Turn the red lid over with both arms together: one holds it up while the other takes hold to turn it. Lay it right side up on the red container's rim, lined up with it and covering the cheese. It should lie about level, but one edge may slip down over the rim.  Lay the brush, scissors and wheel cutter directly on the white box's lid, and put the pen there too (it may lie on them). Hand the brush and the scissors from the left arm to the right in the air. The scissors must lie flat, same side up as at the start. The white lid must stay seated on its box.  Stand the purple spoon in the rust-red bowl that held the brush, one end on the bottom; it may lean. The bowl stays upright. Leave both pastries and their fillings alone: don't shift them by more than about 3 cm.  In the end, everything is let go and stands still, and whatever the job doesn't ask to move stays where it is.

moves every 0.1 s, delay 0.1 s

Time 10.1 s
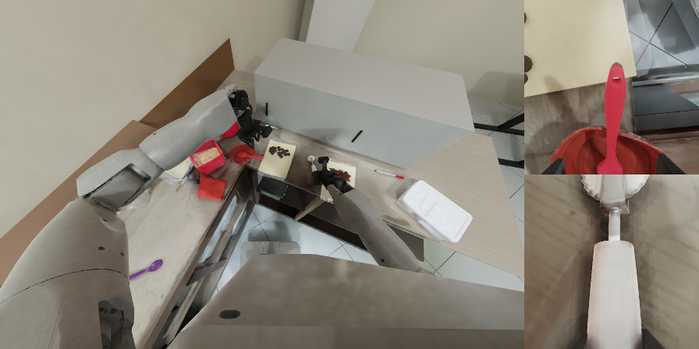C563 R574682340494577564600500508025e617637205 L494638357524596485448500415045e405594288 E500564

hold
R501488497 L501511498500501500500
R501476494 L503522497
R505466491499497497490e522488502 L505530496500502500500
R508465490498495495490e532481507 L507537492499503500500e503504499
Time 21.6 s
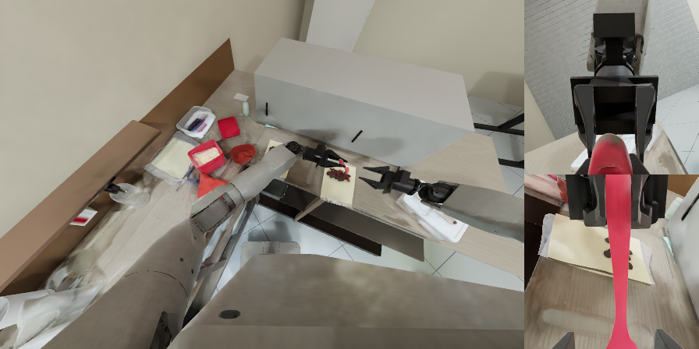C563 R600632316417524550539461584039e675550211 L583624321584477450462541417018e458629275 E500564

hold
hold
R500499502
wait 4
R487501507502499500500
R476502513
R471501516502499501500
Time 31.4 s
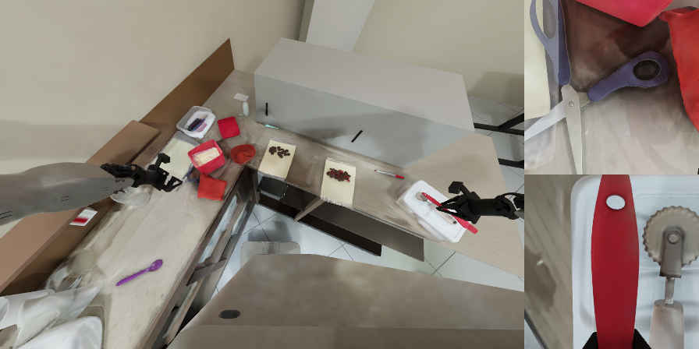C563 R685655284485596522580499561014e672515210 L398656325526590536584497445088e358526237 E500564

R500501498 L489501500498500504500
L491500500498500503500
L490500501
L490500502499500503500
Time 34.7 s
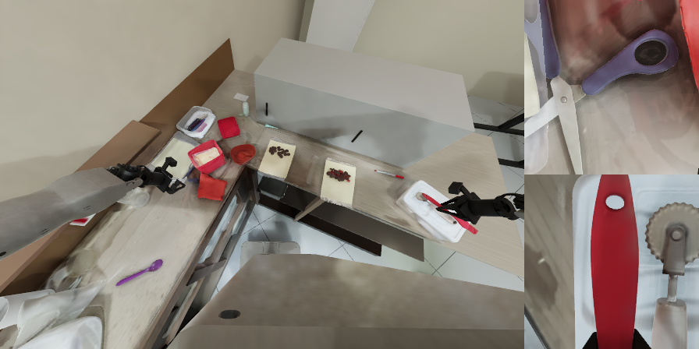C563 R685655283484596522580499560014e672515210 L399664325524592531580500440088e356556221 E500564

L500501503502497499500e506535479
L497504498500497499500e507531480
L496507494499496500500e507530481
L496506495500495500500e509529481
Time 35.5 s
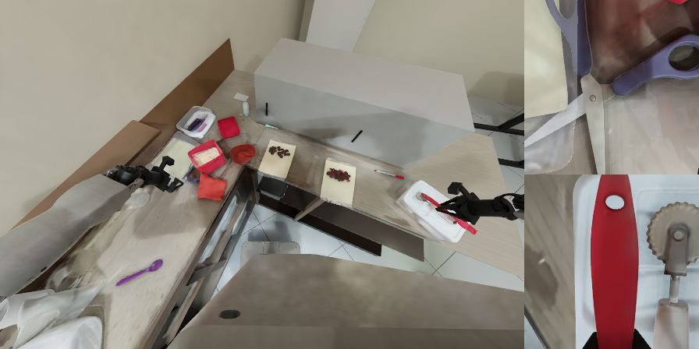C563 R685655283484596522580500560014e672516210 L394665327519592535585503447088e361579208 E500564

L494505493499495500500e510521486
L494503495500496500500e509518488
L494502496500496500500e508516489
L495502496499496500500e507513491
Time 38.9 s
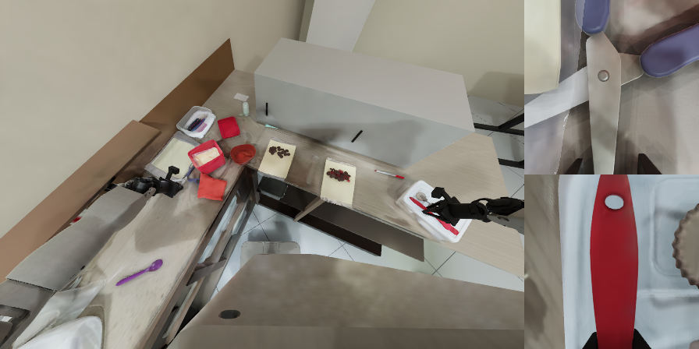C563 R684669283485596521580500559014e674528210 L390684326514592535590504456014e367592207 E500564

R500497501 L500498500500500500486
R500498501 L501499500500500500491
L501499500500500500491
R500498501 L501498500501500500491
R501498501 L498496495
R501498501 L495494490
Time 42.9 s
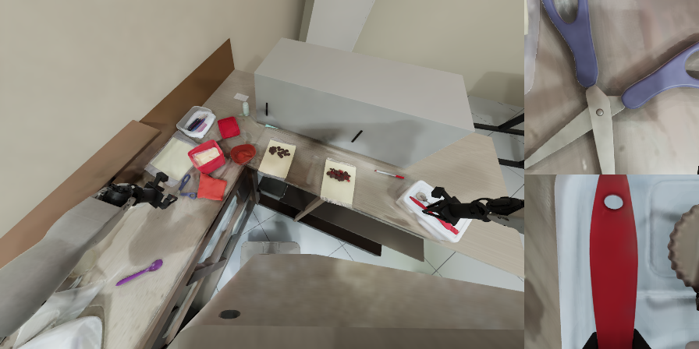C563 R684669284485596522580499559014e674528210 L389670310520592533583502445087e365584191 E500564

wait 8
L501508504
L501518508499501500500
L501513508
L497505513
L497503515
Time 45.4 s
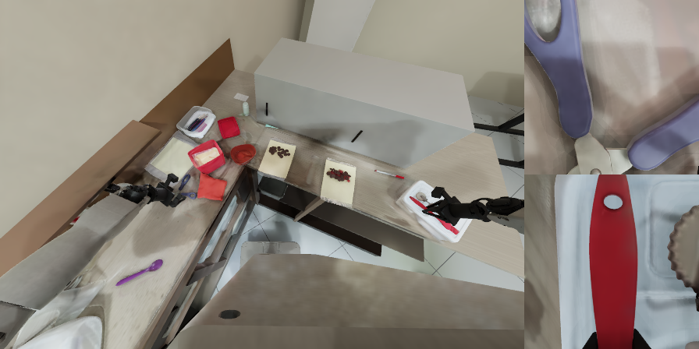C563 R684669284485596522580499559014e674528210 L392684315520593532583501444087e365588200 E500564

L499498501500500500460e498494503
L499499500500500501460
L499499500500500501460
L499499499500500500460
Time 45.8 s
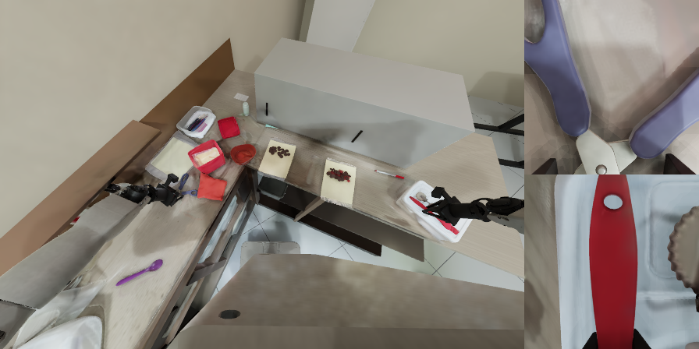C563 R684669284485596522580499559014e674528210 L391684315519593533583502444037e365587200 E500564

L500499499499500499463
L500498500500500500477
L500499500500500500486
L500499499500500500486
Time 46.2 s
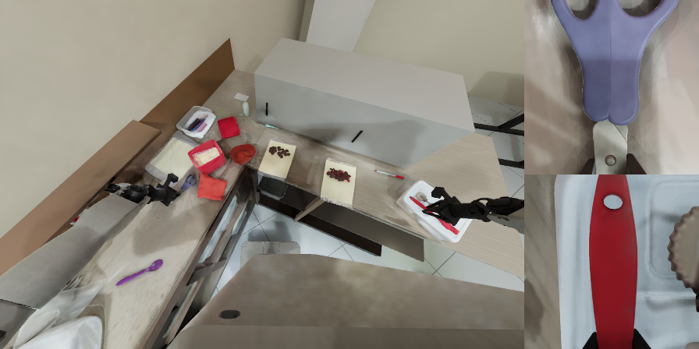C563 R684669284485596522580499559014e674528210 L391684315520593532583502444015e365587200 E500564

L500498500500500500486
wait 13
R500499500500500500516 L500484498
R500499500500500500516 L499469496
R500498500500500500514 L498465495501501501490
R500498500 L502468498504502501490
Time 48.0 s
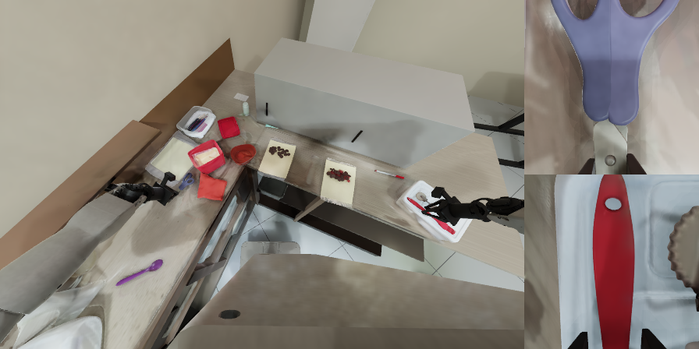C563 R684669284485596522580499559028e674528210 L390675315519592534583503445015e364584197 E500564

L507472497506503499490
R501486499 L513468501513504498490
R502473498 L517466505518504498490e521522462
R494465502501494499500 L520466506520504498490e527531461
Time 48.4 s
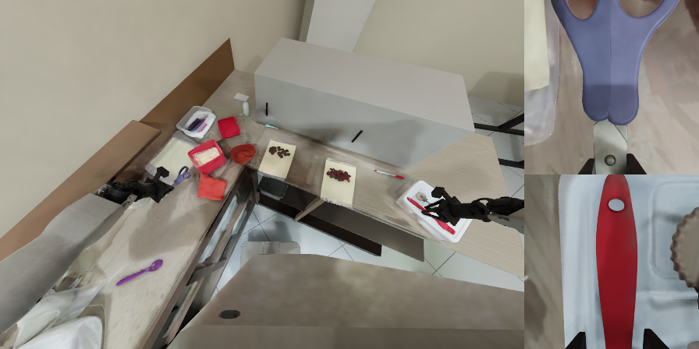C563 R683666283484596521580501560028e674525210 L393662317522586547580512441015e366584190 E500564

R488465506503490498500 L522463510521504498490e529534465
R475478510505485498530 L524461515521505499490
R469489513506483499530 L523462519518505501490
R476497509504488500519 L516476513511504502490e514519495
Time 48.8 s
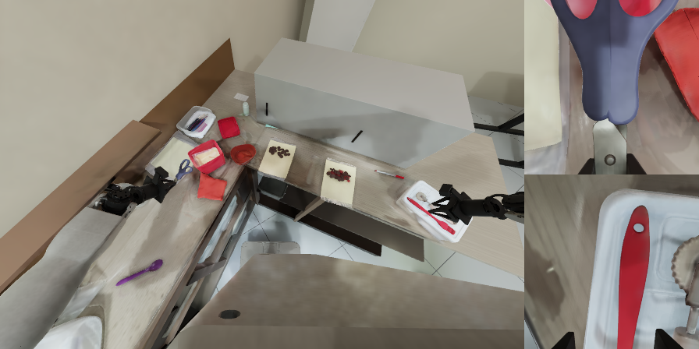C563 R677656286484596523568494573054e672516211 L403652320527572564577524440015e374594180 E500564

R475498507504488500500 L517479516510504504490e514521501
R472497510505484498500 L522478520511504504490
R476497509504488499500 L520482515508504503490
R474497509504488500500 L521481517507505505490
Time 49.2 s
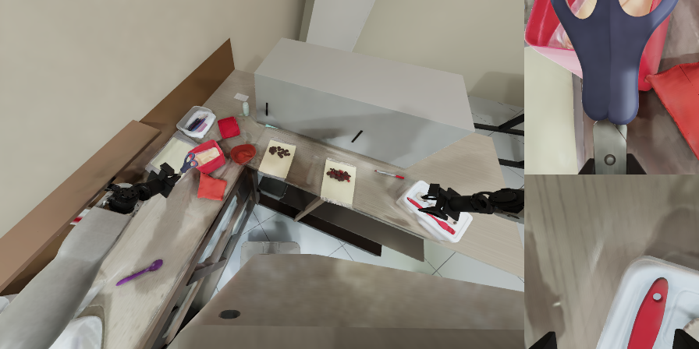C563 R667655290481595525553489584057e672517212 L412646325529566570571534439015e377599181 E500564

R472497509505485499500 L522482522508505508490e499506518
R476499505503488499500 L519485519506504506490e500507516
R472497508504488500500 L523484520505505506490
R472498509504485499500 L522486522506504509490
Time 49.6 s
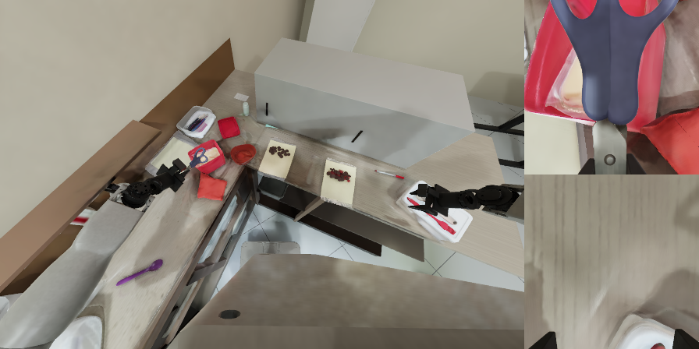C563 R658655293479594526538484591057e672518212 L419642332527562574565545438015e376601187 E500564

R477498507504488499500 L520491517504504508490
R473498507504488500500 L521484521505504507490
R471498507504485499500 L521484525505504509490
R476498507503488499500 L519487521504504507490
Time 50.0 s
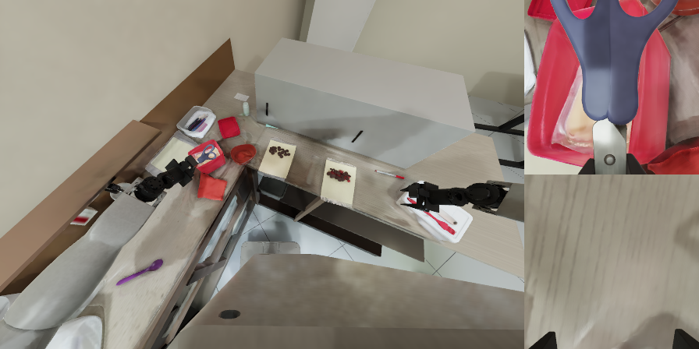C563 R649655297476593527518477596057e673520213 L429643337525563574555553436015e374601196 E500564

R473497508504487500500 L517483521505504507490
R484499503502492500500 L509485517505502506490
R479499503502490499500 L515489516504503506490
R484498503502493500500 L511488514503502505490
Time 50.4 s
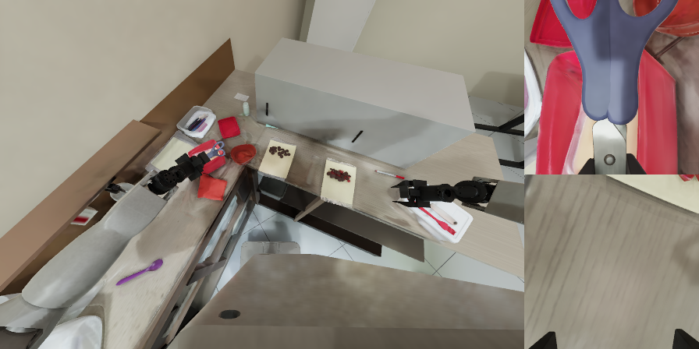C563 R642654299474593527504473596057e673523214 L436641342524561575548560436015e373601205 E500564

R487498503502495500500 L508489512503502504490
R483498505503491499500 L513486517504503506490
R473498509505485497500 L522488523505504509490
R473497507504489499500 L522488521504504507490
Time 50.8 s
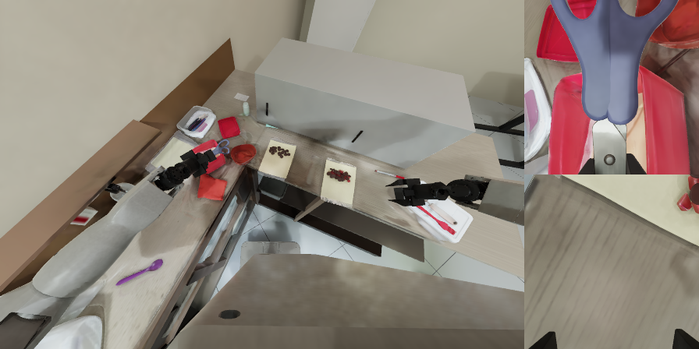C563 R635653303473592528490469594057e674526214 L442641345523562575541564435015e373603211 E500564

R472498505504489499500 L523483525506505508490e506507532
R472499506505487496500 L526483528506505509490
R477498507504490497500 L519484523505503507490
R472497507504489498500 L523485523504505508490e510508531
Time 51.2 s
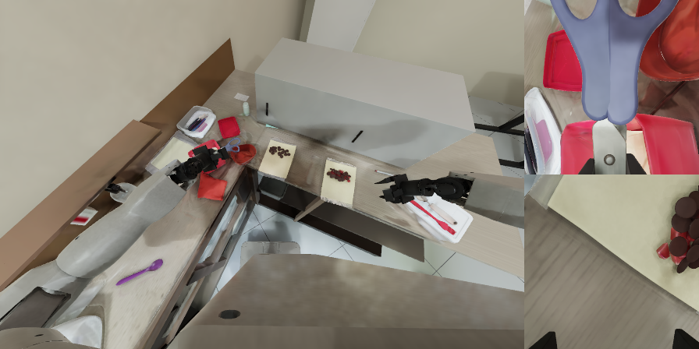C563 R624652307472591530474463589057e675533215 L451639351522561576529571436015e376606222 E500564

R471499505505486495500 L529488523504507509490
R476498506505490497500 L522488520503505506490
R471497505505490498500 L524486521503505506490
R471498506506488494500 L528487521503507508490
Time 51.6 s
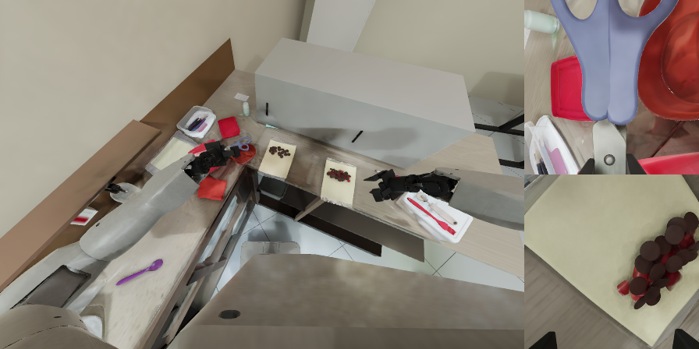C563 R616653308473592530457461581057e675542214 L461639356522562575516574434015e379608232 E500564

R477497508505491496500 L523487519503506506490
R470496507505490498500 L526487518502507506490
R470497507506488494500 L529489518501509507490
R475495509507491496500 L524492514501508505490
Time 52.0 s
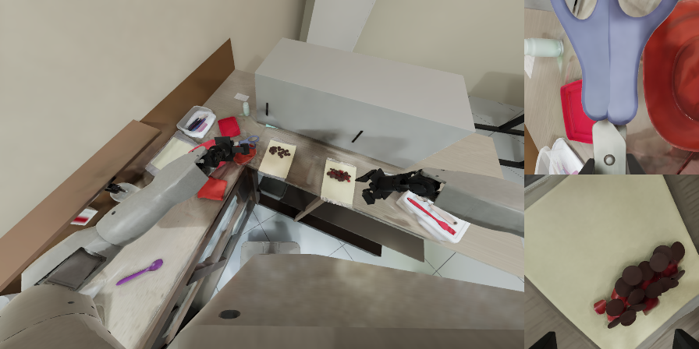C563 R608653311479592532441462571057e674554213 L471640360523565572500574433015e383610242 E500564

R468493509508491498500 L527489515501509505490
R470494509508488493500 L530492514499511507490
R476493510507491495500e490541497 L526495511498510505490e514502524
R467493510507490497500e488544498 L529489513500510503490
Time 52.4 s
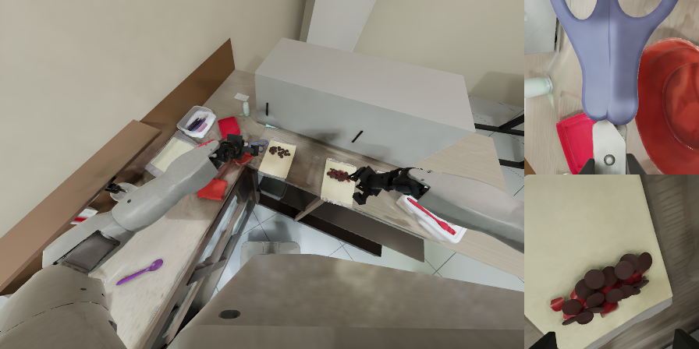C563 R597650316480590539429459557057e672568212 L483641362528570566485571431015e388610252 E500564

R467497507508489494500 L532493510497513505490
R473497505506491495500 L526500504496511505490
R469490511508491497500 L528494507497511504490
R471491512509489493500 L531496504494514505490
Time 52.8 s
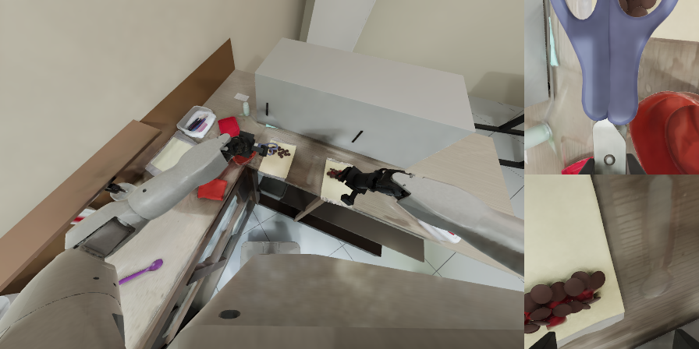C563 R588650318482588544419462544057e667584213 L493642362533575557470565431015e395611261 E500564

R467491514510487492500 L534501502491516506490
R460491512510486493500 L538498503492516504490
R462490513510487493500 L538499502492516504490
R464489514511487493500 L538501502492516505490
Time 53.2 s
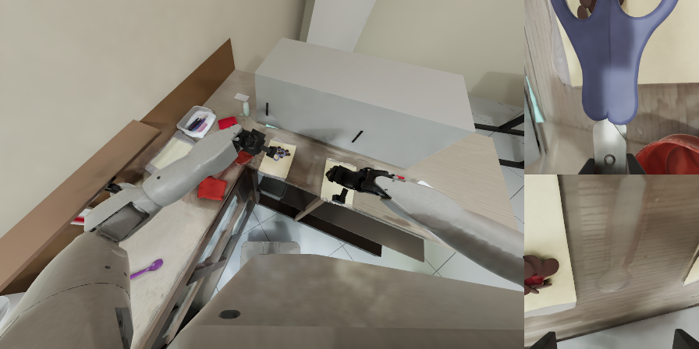C563 R576649322486584552408470524057e661595217 L505646360536586537448551432015e403611271 E500564

R464489514511487493500 L538502501491516505490
R465490513510487492500 L538501501491517505490
R464490513510487492500 L538500501491517505490
R465489514510487492500 L538501501491516505490
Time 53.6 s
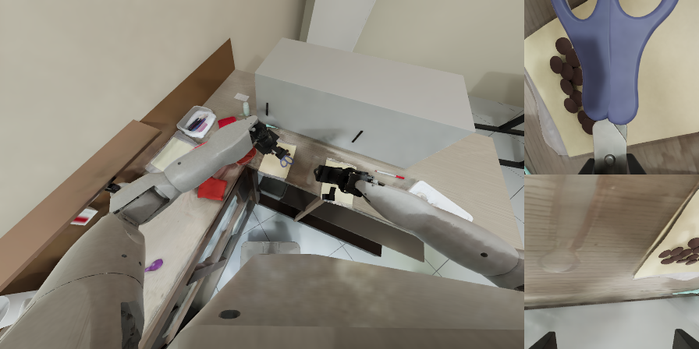C563 R563647327486578561402480502057e654605223 L518651358534593515428536440015e415610282 E500564

R468490513509488493500 L537500501491515504490
R473491512508490494500 L533500501493513503490
R478493510507492495500 L526499501495510503490
R487495506504495497500 L516496502497505501490
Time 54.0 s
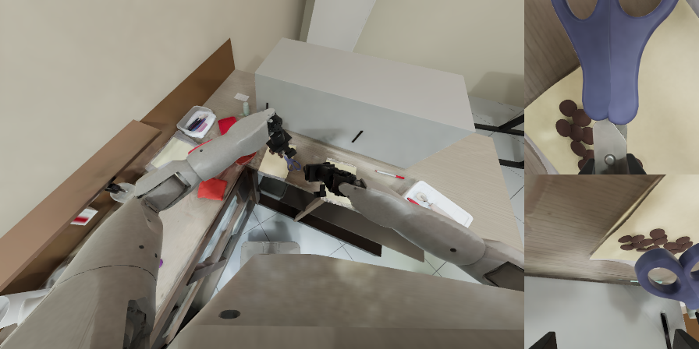C563 R553645331484573567401491487057e649610229 L529654356529596499416525451015e427609290 E500564

R490495505503496498500 L513496502498504501490
R490495504503496498500 L511499501497505501490
R489496504503495498500 L510498502497505502490
R491497504502496498500 L513496500498505501490
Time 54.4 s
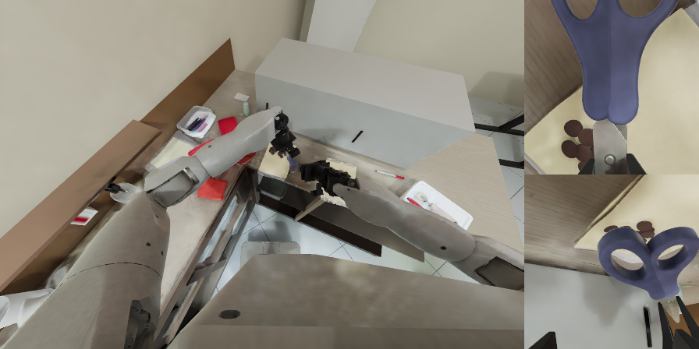C563 R549645332483571569402495481057e646612231 L532655356526596493413520455015e433608293 E500564

R491496504502497498500e493504504 L512496500499504501490e509489511
R492496504503497498500 L511496501498504500490e507487511
R491497503502497498500 L509495504499503501490
R493498502502497498500 L508494505499503501490
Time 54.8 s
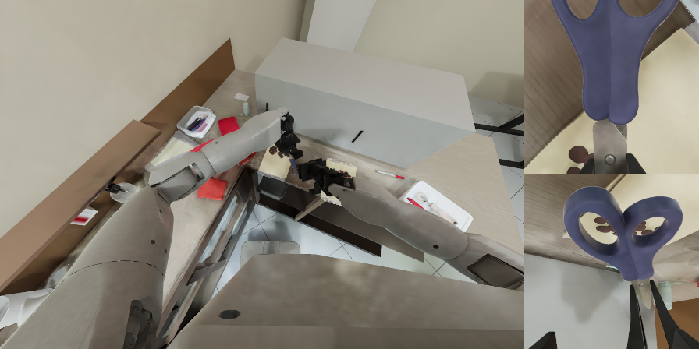C563 R546644333482569570403499477057e645614233 L536657355523596488410517459015e436606296 E500564

R496497503 L507494503
R498497502 L506495501
R499498501 L503495501
R499498500 L501496502
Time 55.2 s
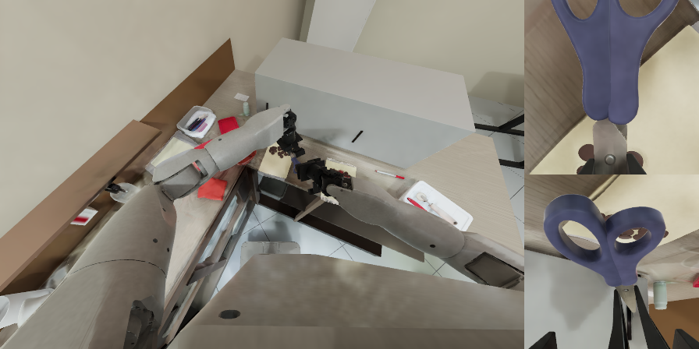C563 R546644334482569571403500476057e644614234 L537656355523597487409516461015e439605297 E500564

R499498500 L501496502
R499498500 L501496502
R499498500 L501496501
L501497501
L501497500
L501497500
L500498500
L500498500
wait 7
R498506507501496497500
R496514513502493494500
R496517519503493493500
R496513519503495495500
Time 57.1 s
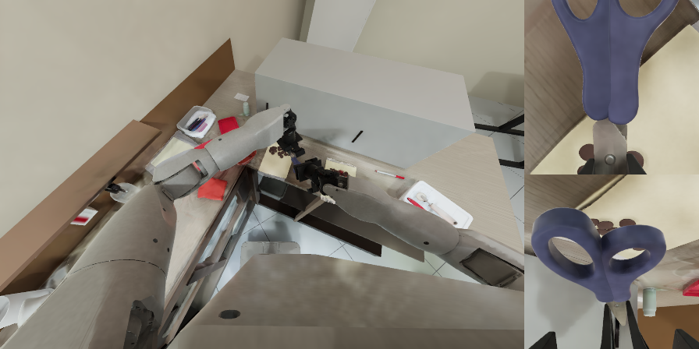C563 R544649338481569570406507468057e643614236 L538656355523597487409516461015e439605297 E500564

R496509517502497496500
R497507513501498497500
R497506510501497498500e499494512
R498505508501498498500e501493511
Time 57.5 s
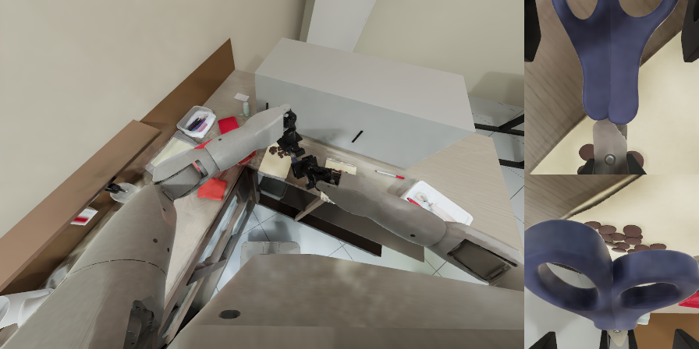C563 R542654342481569570408511463057e641615240 L538656355523597487409516461015e439605297 E500564

R500500507
R500497508
R500499507
R500502507
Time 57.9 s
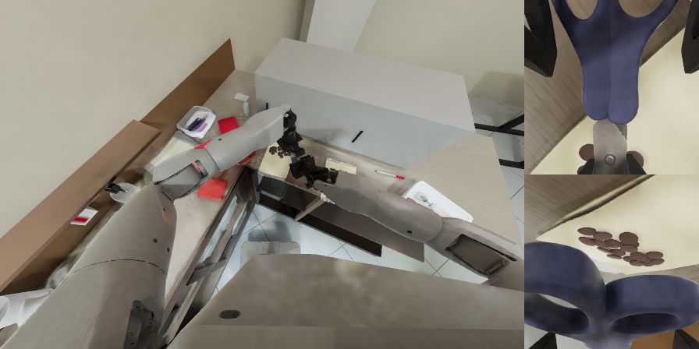C563 R542656344482569570408513463057e641614243 L538656355523597487409516461015e439605297 E500564

R498502507
R498500506
R499499503
R499498501e502494503
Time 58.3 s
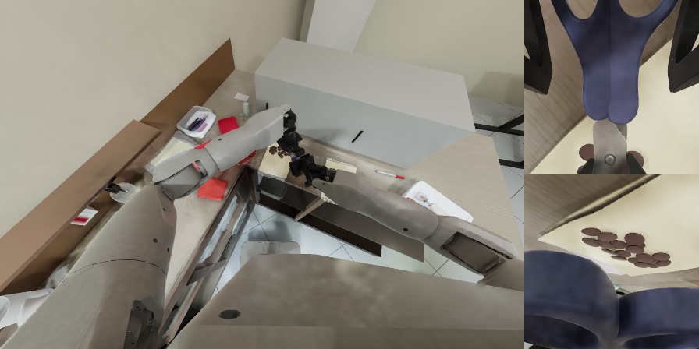C563 R542657346482568571408513463057e640614244 L538656355523597487409516461015e439605297 E500564

R500498500501500501460e503494503
R501496502501500500460
R500497501500500500460 L501498501
R499498500500500501468 L501498501
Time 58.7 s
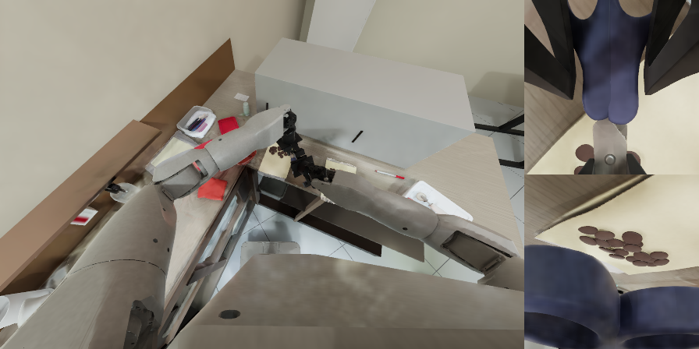C563 R541657346481568571408514463033e640614244 L537656355522597487409515461015e439605297 E500564

R500498500500500501468 L501498500
R500498499500500500468 L501497500
R499498499 L501498500
R499497501 L501498501
R500497501 L501498501
R500498501 L501497500
R501498500 L501497500
R500498500 L500498500
R500498501
R500498500 L500498500
R501498500
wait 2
R500498500
hold
L500498500500500500522
R500498500 L500499500500500500522
L500499500500500500519
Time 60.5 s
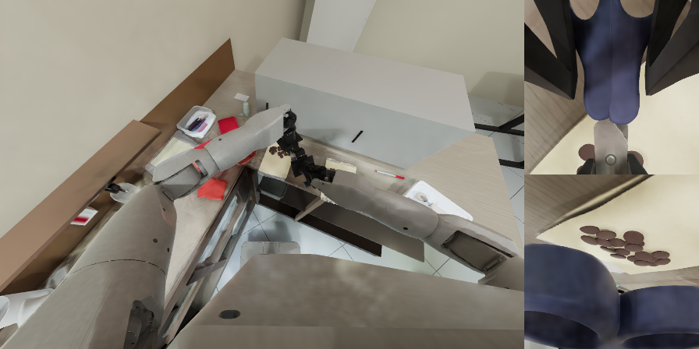C563 R541657346481568571408513463033e640614244 L538655355524596487410517461033e439605297 E500564

L497500499
L498499499
hold
hold
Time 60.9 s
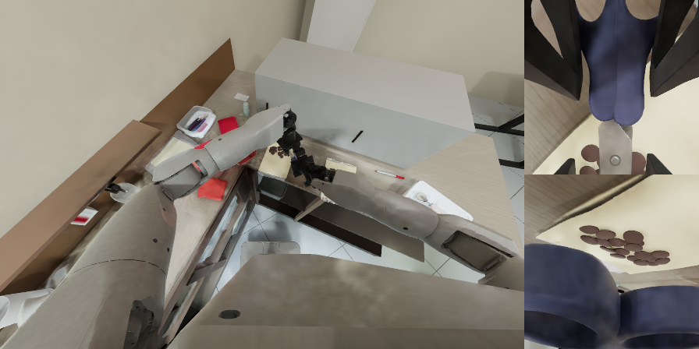C563 R541657346481568571408513463033e640614244 L538655355523596487409517461035e439605297 E500564

L498496500
L497492501
R506504493 L494479502
R512510487 L491467503
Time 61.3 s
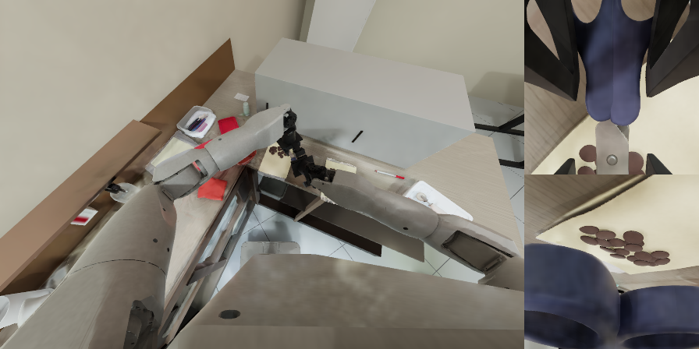C563 R541657346481568571408513463033e641613243 L537654354522596486409516462035e437603298 E500564

R523508485499499500490 L481467498501496500500e473477505
R532507485 L474474492501494500500e463478501
R537500488498499500490 L465487485500493502505
R538497491 L464497481499492502505
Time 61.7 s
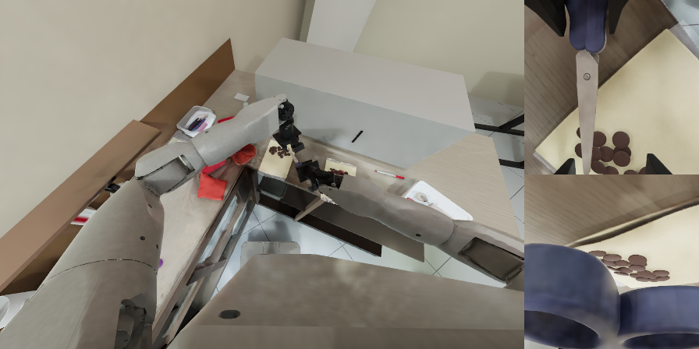C563 R551660340479569569409512461033e648607238 L530642353524597489412517457037e427598298 E500564

R537496492499499500490 L466504476499492502500
R537497491 L468506473499492501500e461493482
R537498490499499500490 L468504474499492501500e461490482
R537498490 L465502476499492502500
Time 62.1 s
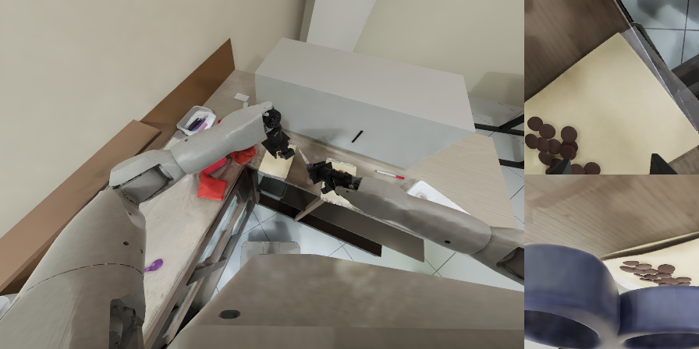C563 R564659337477569568409511459033e657597232 L518646342523597489416514447039e414597291 E500564

R537498490498499499490 L466498480500492502500
R536497491 L468499478500492501500
R535496491 L469501476499492501500
R536497490499499500490 L467504474499492501500
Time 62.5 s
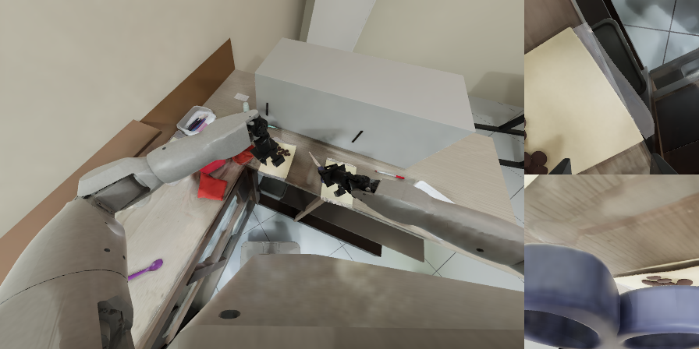C563 R577659333477571567410511458033e665586226 L506644335522597492422513438039e401595284 E500564

R536497489 L467503475499491501500e467488474
R538497491499499499490 L467502476499492501500e468486474
R537497492 L466501476499492502500
R537497491499499500490 L467501476499492502500
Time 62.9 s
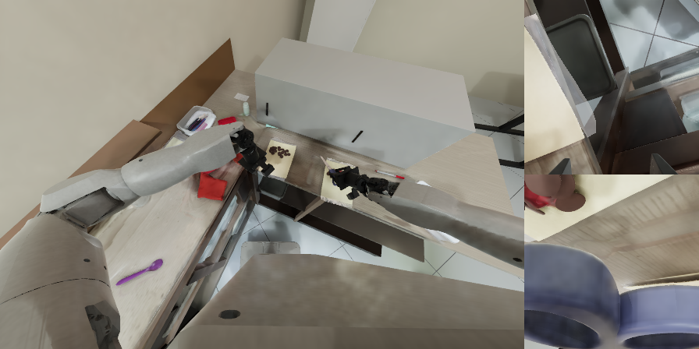C563 R589658329475572565411509455033e670574220 L494646326522597494429511430039e389592274 E500564

R537498490498500500490 L468502474499492501500
R539498491498500499490 L468503474499492501500
R538498491 L467502475499491502500
R537498490499499499490 L468501475499491502500
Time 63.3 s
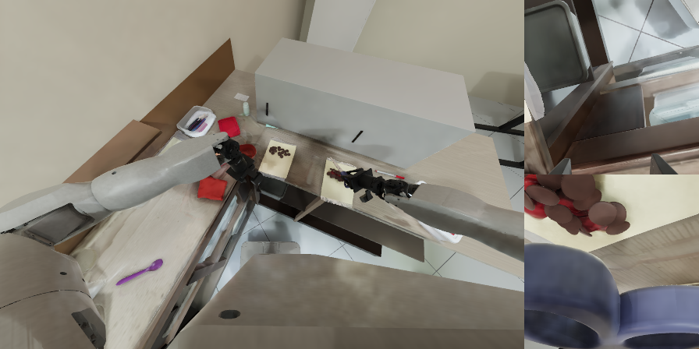C563 R601657325473572564412508454033e673563215 L482647317521598495437510423039e378587263 E500564

R538498490 L468501475499492501500
R538499489498499499490 L467501475499492501500
R537498490 L466502475499492502500
R537497490498499499490 L467501475499492502500
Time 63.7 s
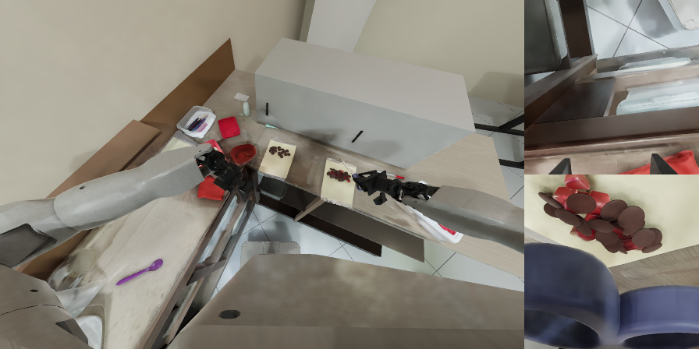C563 R614657321472574562413507452033e675553211 L470648308520598497446508416039e369581252 E500564

R537497490 L468501474499492502500
R538498490 L468501474499491502500
R538498490499499500490 L467501474499491502500
R537498489 L467501474499492501500
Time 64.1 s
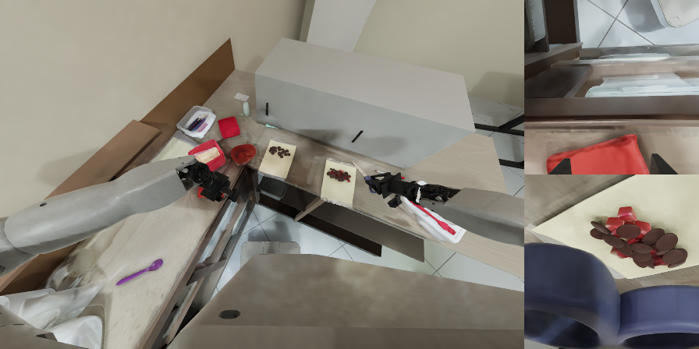C563 R627656317471574560414506450033e675545208 L459649299519598498455507411039e362571240 E500564

R537498490498500499490 L467501475499492502500
R537498490 L466501474498492502500
R536497490499499499490e499478500 L467500474498492502500
R537497490499499500490e499478501 L467501473499492502500
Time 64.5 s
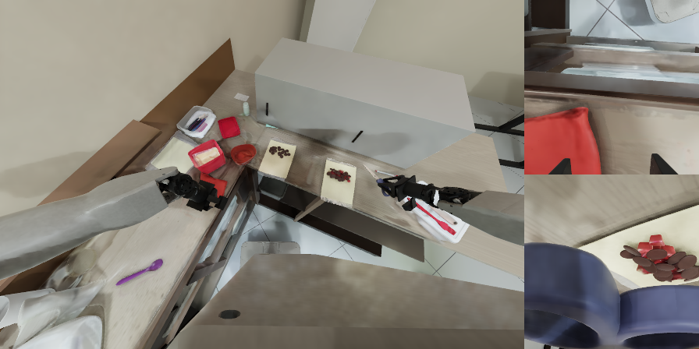C563 R640656313471576559414506449033e675539206 L447649292518598500465506407039e357560228 E500564

R538499487498498500490 L467501472499492502500
R542501485497499499490 L467501472498492502500
R538500487 L468501474498492502500
R536497491499499499490 L468500474499492502500
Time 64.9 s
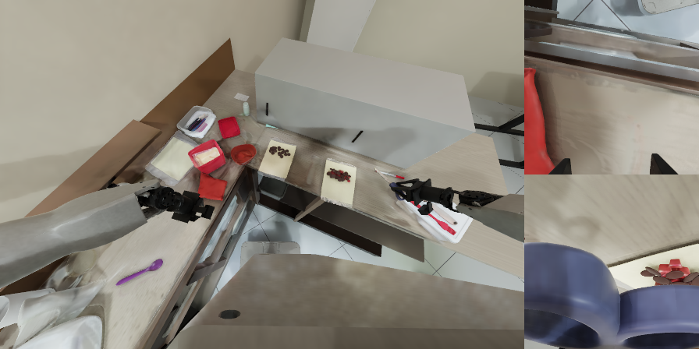C563 R653656308469577556415503447033e675533206 L435650283516599501476505403039e355547217 E500564

R536496492 L469500473499492501500
R537497491499499499490 L468500473498492502500e502457481
R536497489 L467500474498492502500e504457484
R536498489498499500490 L467501471498492502500e505457484
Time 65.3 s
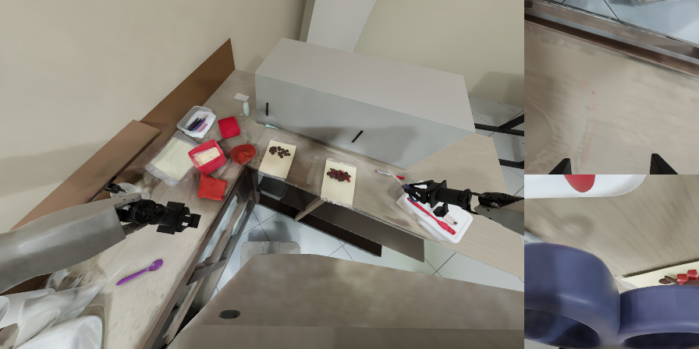C563 R666655305468577555416504445033e674531205 L425651275515599503485505401039e355534209 E500564

R536497490 L464502465497492502500
R537497491499500499490 L464501468498492502500
R536497491499499499490 L468499475499492502500
R535497489 L469499477499492502500
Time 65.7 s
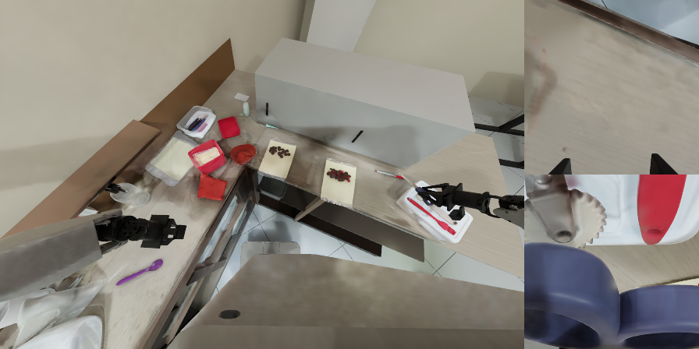C563 R678655301466578552417502444033e674530205 L413652264514599502496502400039e357521203 E500564

R536497490499499500490e500497505 L467499476499492502500
R535498490 L467500475499492502500
R536500488498499500490 L467499475499492502500
R538498489498499499490 L468499476499492502500
